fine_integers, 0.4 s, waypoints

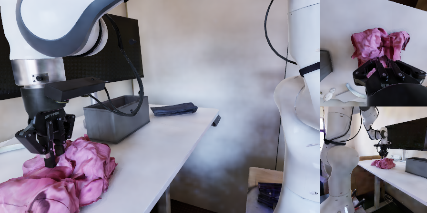R 524 268 90, 2 0 -100, -18 98 -1, 25. Camera 133 512 291, 44 -87 -23, -90 -44 -4
52438,26760,9020,-2850,31087,-77,2527

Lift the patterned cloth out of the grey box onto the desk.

53467,23081,17431,-2890,31071,-10,3235
